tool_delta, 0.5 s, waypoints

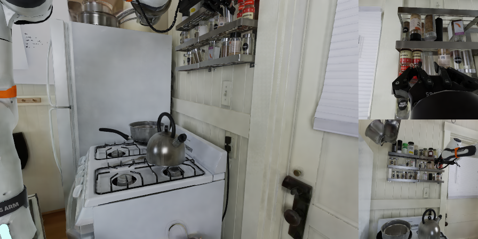R 190 -289 833, 80 46 38, -43 0 90, 44. Camera 390, 0 18 98, 100 -2 0

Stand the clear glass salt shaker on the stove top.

R509499476502495501460
